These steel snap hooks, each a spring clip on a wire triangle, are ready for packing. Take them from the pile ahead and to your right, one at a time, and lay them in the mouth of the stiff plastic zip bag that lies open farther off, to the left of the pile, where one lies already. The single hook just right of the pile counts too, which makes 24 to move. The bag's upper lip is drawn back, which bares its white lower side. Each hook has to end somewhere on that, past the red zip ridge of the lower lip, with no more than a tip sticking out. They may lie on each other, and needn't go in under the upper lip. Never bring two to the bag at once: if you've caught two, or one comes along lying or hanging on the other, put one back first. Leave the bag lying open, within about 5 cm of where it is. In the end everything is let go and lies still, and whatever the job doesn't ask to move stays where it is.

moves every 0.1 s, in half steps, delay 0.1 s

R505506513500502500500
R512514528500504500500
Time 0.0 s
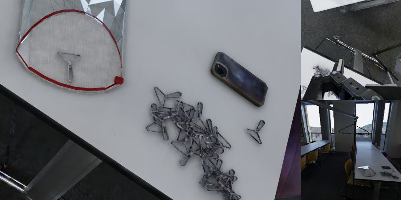C550 R579603263507600501400507496087e570513144

R521526554501508502493
R533536573501512502493
R533530569498512501494
R536534576498514501494
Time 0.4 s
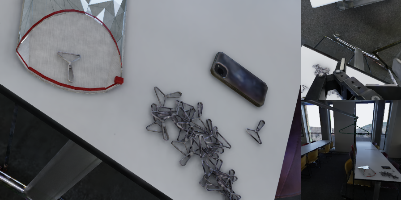C550 R581606268506600502400506498080e570510151

R537534585498516501494
R540538594498516501494
R533528575498514501500
R532532578498514501493
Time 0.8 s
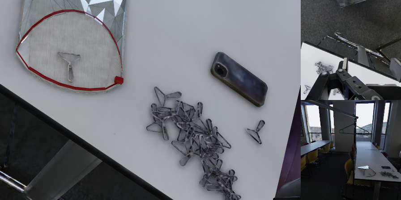C550 R585611278506600501400506504074e570504165

R532532584499516503493
R535536592501518504495
R529530577501514502500
R531534580501514502494
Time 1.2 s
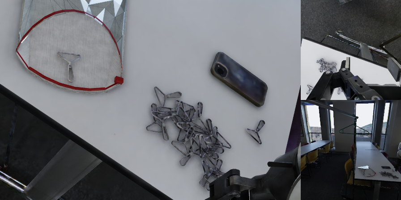C550 R590616287505600501401505509067e570502179

R532534584501516502494
R536536593501518504494
R529530577501514502500
R531534580501514502494
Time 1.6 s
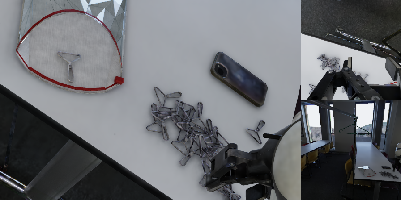C550 R594621297504600500401504515060e570501193

R533536586501514502494
R536538593501516502495
R530530578501512502500
R533534582501512502493
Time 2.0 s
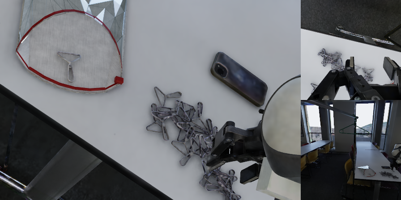C550 R597626305503600500402503520054e570503204

R535536585501512502493
R540538594501514502495
R535530579501510502500
R536534583501510502494
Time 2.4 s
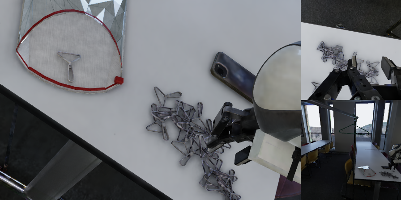C550 R601631315503600499404503526047e570507216

R535536585501512502494
R537538593501512502494
R529530577501510502500
R530532578501510502494
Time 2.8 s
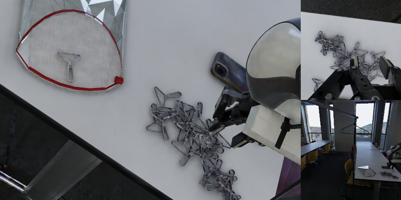C550 R606637327502600500405502532041e571513229

R530534583499512504494
R530532585499512504495
R526526572499512504500
R521526565499510504494
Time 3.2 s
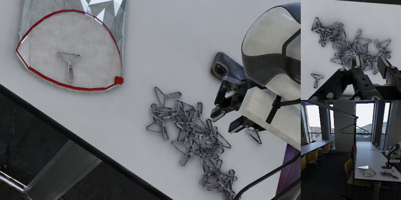C550 R610641335502600500407502536035e572519237

R515522559499510504494
R513516553499510504494
R511512547499510504500
R508510542498508505500
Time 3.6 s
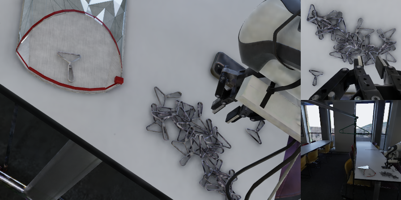C550 R614645343502600500408502539028e574525244

R505506532498508505500
R502504529499508504500
R501504527499508504500
R501504525499506504500
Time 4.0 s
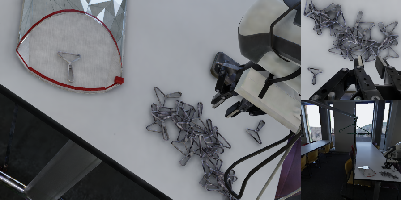C550 R615647347502600500409502541028e575529248

R503504527499506504500
R502502525499506504500
R500500519499506504500
R497498514499506504500
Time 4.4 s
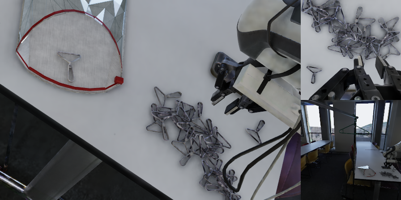C550 R616648349502600500409502542028e575531249

R495496510499506504500
R494494508499504504500
R494494508499504504500
R496494508
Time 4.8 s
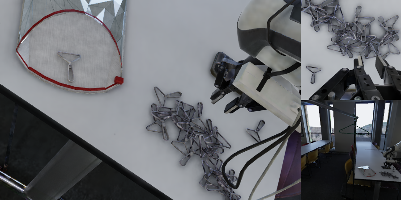C550 R616648350501600499410501543028e575532250

R498498505
hold
hold
hold
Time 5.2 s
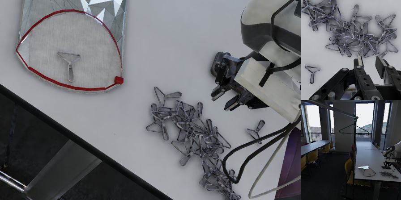C550 R616648351500600499410500544028e576532250

hold
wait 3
R516502503502502499500
R528504507
R555510512504506499500
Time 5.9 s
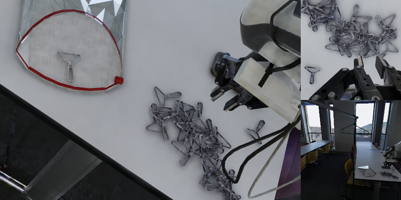C550 R616648351500600499410500544028e576533251

R575516520504508499500
R592522525505510496500
R597526527505510496500
R591526529505508496500
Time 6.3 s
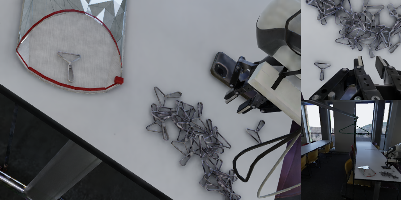C550 R625649352500600501413500548028e580535252

R590526532505506496500
R591524533505506496500
R590522532505506496500
R592522531505506496500
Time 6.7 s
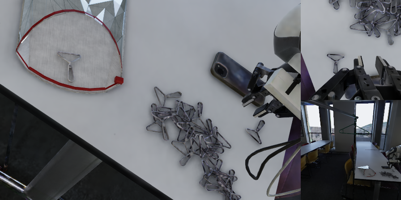C550 R640653355502600504416499555028e586543255

R590522532505504496500
R583520530505504496500
R560516525
R549514523503500497500
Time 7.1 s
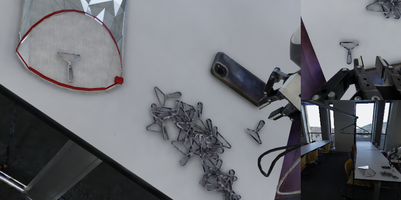C550 R653656358503600506419499559028e592551257

R540510522
R536508519502500499500
R536506517
R533506514
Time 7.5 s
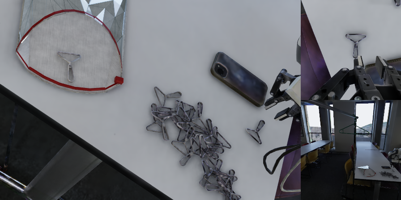C550 R658657360503600507420498560028e595556258

R524506513
R519506512501498497500
R517506511
R519504510501498497500
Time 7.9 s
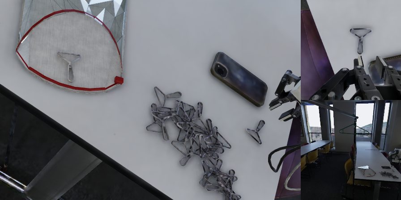C550 R662658361503600508421498561028e598560259

R520504510
R515502507
R511502507
R506502506
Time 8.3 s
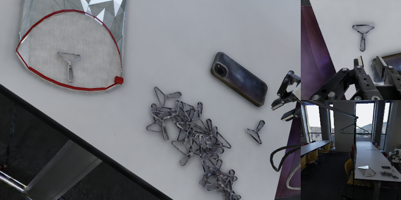C550 R664659362504600508421498561028e599562259

R502500506
R501500504
hold
hold
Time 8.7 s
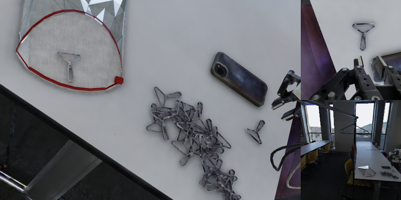C550 R664659362504600508421498561028e599563259

hold
hold
hold
hold
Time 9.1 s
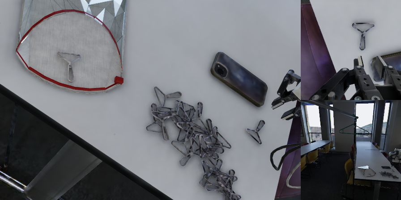C550 R664659363504600508421498561028e599564259

hold
R502512499
R503524497
R504542499
R504552501498500501500
R506542504
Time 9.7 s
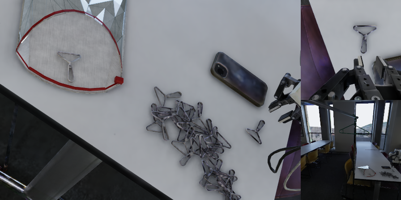C550 R664662362504600507420499561028e599565259

R508540506
R508534506
R509528507
R507524508
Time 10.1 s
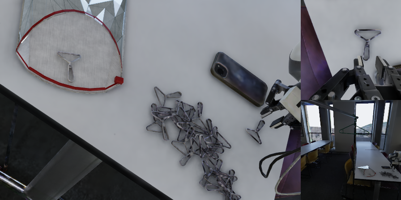C550 R664669361503600506420499560028e600570260

R507522508
R505516509
R505510509
R505508509
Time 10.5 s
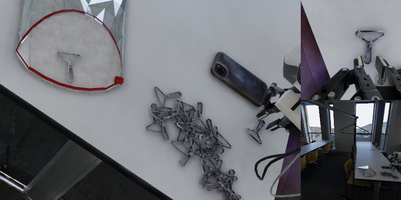C550 R665672362503600506420499560028e601573260

R505506507
R505506507
R505506507
R505508507
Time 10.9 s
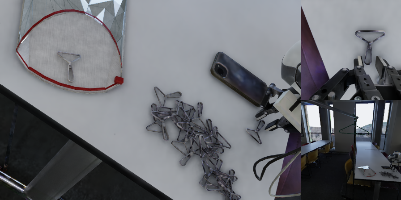C550 R665673362504600506420499560028e601575260

R504508505
R504506505
R504506505
R504506505
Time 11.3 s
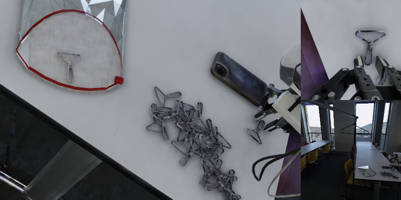C550 R665674362504600506420500560028e601575260

R504508505
R504510505
R504510505
R504510505
R503510503
R503510503
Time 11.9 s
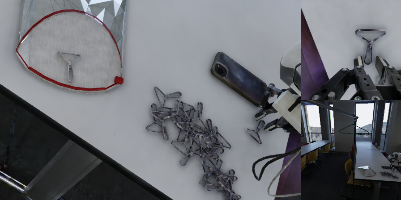C550 R665674363504600506420499560028e601576260

R503510501
R503510501
R501510502
R501510502
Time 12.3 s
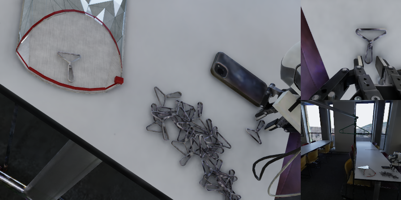C550 R665673363504600507420499560028e601576260

R500510500
R500510500
R500510500
R500510500
R500510500
R500504500
R500498500
R500498500499500498472
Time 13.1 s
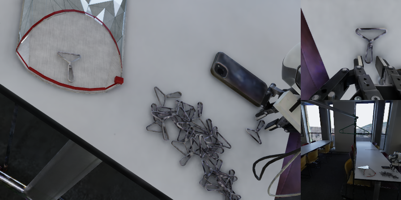C550 R665673363503600507420498560028e602576260

R500498500499500498472
R500498500499500498475
R496500501500500500485
R496500501500500500488
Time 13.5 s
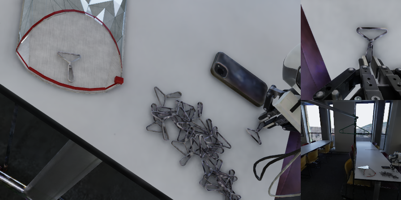C550 R666673363503600507420498560012e602576260

R496500501499500498488
R496500501500500500488
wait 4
R499490498
R499480498
R499460498
R499440496
R493412486496500499490
R484388474492500503490
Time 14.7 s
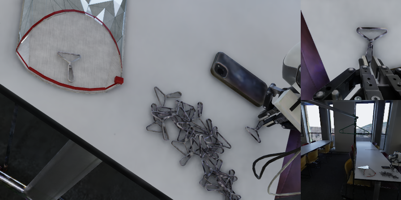C550 R665672364503600508420498560012e602575260

R475384454489500504490
R466388436485500505490
R471414438485500505490
R478438444486500503490
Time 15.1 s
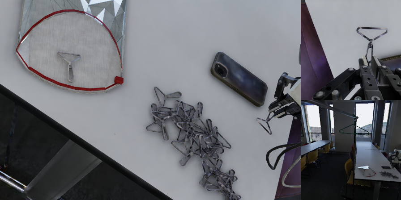C550 R663661363502600507420497560012e600567259

R488458453490500501490
R495470462492500501490
R499472467492500501490
R501470472493500498490
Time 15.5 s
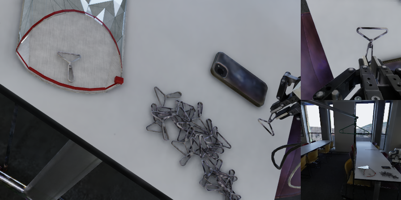C550 R661658360500600505420497560012e599561259

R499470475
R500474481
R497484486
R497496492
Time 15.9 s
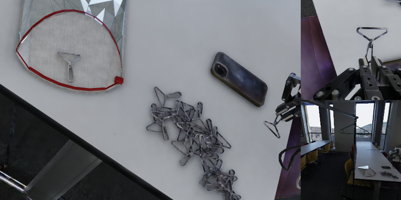C550 R661654357501600502420500560009e598558258

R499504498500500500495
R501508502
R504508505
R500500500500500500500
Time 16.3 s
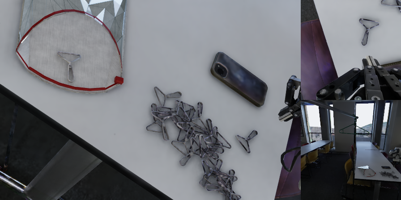C550 R660654356501600501420500561000e597556257

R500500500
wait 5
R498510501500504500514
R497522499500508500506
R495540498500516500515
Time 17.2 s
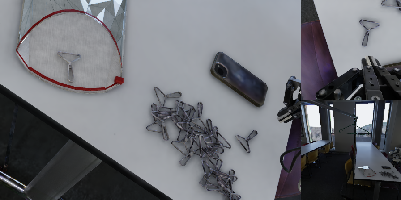C550 R660654355501600501420500561003e597556257

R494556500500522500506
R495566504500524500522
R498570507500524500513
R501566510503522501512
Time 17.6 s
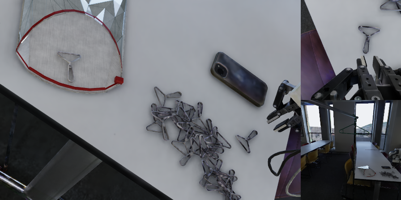C550 R658660353500600499426501568024e597557258

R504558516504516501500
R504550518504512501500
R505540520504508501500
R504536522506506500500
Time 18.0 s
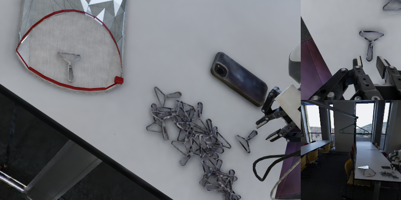C550 R658667352500600497431502572031e597560259

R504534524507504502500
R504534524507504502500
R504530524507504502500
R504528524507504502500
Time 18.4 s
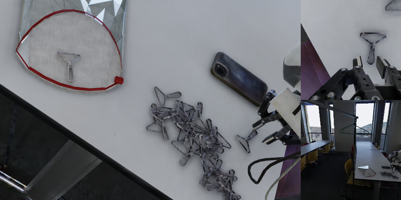C550 R658670352500600497431502573031e597561259

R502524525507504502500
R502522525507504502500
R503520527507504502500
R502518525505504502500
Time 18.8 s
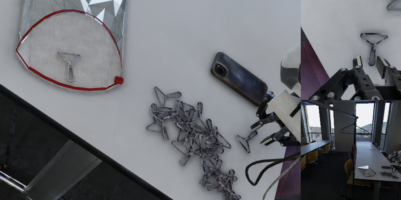C550 R658671351501600497432502573031e597562260

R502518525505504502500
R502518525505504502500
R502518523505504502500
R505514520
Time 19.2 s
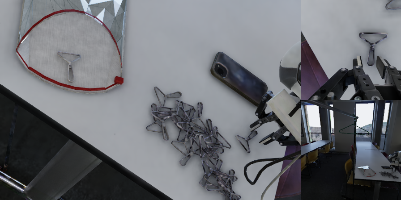C550 R658672352500600498432502573031e597563260

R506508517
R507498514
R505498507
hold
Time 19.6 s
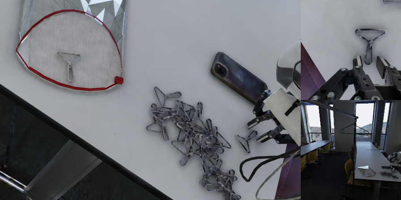C550 R658674355500600500433500574031e598566260

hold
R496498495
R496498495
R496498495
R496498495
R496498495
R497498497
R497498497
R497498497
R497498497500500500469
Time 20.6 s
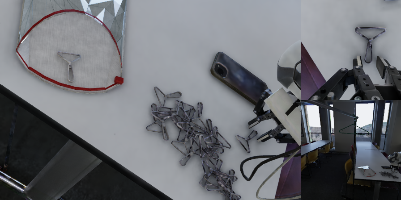C550 R659674355500600500433500574031e598567260

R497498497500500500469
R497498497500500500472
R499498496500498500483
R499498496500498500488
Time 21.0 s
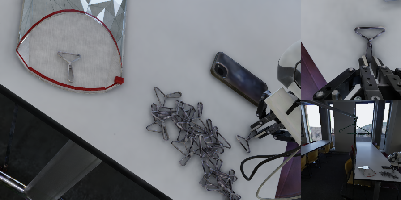C550 R659674355500600500433500574012e598567260

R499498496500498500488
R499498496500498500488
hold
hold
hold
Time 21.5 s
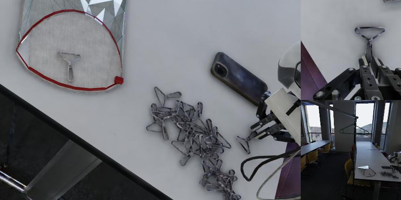C550 R659673354499600499433500574012e598566260

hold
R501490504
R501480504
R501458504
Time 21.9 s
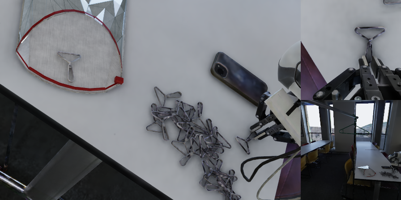C550 R658673354499600499433500574012e598565260

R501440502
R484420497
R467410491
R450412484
